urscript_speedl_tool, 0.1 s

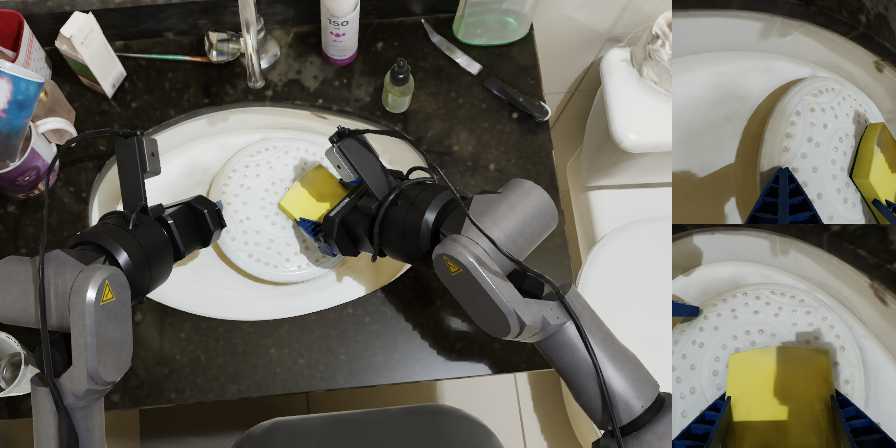R -17 1009 310, -62 70 36, 66 21 72, 67. L -145 1002 301, 37 74 55, 86 -50 10, 0. Camera 990, 0 96 27, 100 0 0

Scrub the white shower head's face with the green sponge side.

speedl(in_tool([0.036, -0.121, 0.043, -0.26, -0.06, -0.12]), a=5) # right
rq_move(188) # right
speedl(in_tool([0.000, 0.000, 0.000, 0.00, 0.00, 0.00]), a=5) # left
rq_move(255) # left
